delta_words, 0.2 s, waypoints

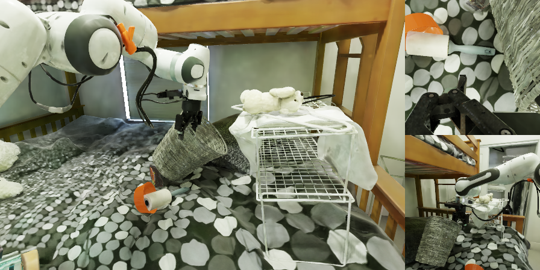R -74 306 940, -19 98 5, 54 7 84, 77. Camera 560, -1 30 95, 100 4 0

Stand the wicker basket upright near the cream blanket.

R left 1 down 5 away 1 ccw 1 open 1
